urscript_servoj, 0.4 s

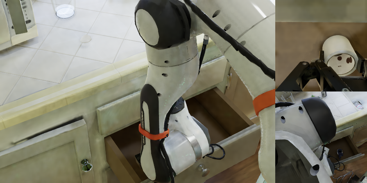R joints -20 66 -1 -131 1 208 5, 388 -156 -325, 16 -8 -98, 45 89 0, 54. Camera 40 468 757, 37 -57 -73, -84 -55 0
servoj([-0.3513, 1.1473, -0.0153, -2.2861, 0.0114, 3.6312, 0.0929])
rq_move(98)

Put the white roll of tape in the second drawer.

servoj([-0.3518, 1.1479, -0.0137, -2.2877, 0.0123, 3.6337, 0.0925])
rq_move(38)
